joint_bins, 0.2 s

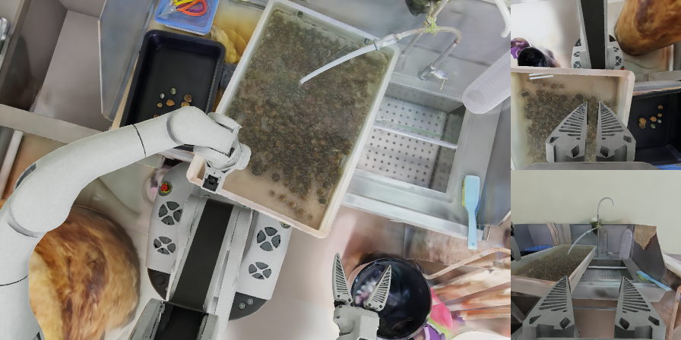R joints -154 -3 49 -152 40 -24 21, 335 -410 254, 92 3 -38, 2 -100 -2, 119. L joints -24 10 120 -71 -9 -42 -63, 502 -30 220, 1 -4 -100, 12 99 -3, 23. Camera 374 -127 1400, 10 3 -99, 25 -97 0

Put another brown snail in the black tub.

128 128 128 128 128 128 128 253 139 104 124 145 124 135 126 48
